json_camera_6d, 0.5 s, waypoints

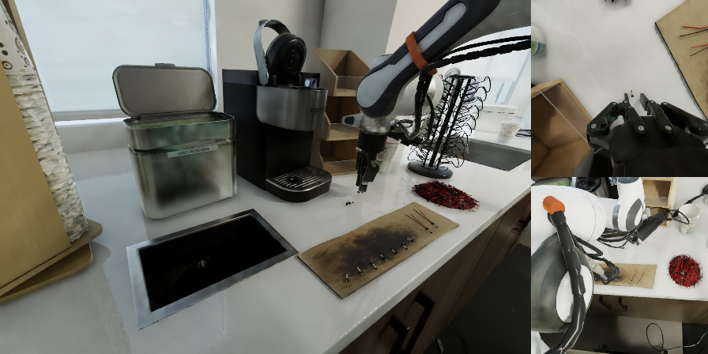R 287 25 700, -4 91 42, -13 41 -90, 32. Camera 331, 4 -91 -42
{"arm": {"position": [0.287, 0.025, 0.700], "rotation": [0.990, 0.095, -0.104, -0.134, 0.410, -0.902], "gripper": 0.032}}

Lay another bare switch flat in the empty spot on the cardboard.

{"arm": {"position": [0.287, 0.036, 0.705], "rotation": [0.990, 0.093, -0.104, -0.133, 0.411, -0.902], "gripper": 0.027}}
